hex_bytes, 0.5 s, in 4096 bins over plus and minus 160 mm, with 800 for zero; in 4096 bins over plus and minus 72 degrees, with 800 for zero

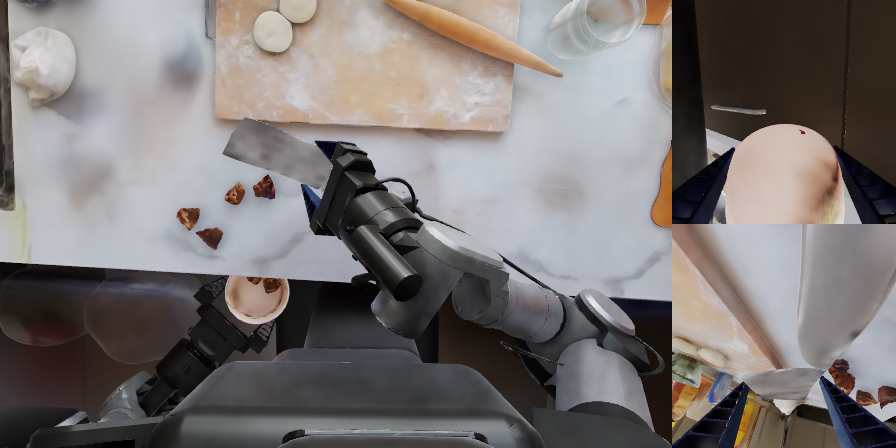R -59 772 -23, -43 81 41, -32 29 -90, 72. L -178 933 -260, 65 30 70, -73 1 68, 98. Camera 849, -3 99 -14, 100 3 0

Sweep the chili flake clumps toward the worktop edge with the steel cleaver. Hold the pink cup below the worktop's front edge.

9029319E27967EF7F1B238028037FE800803800746
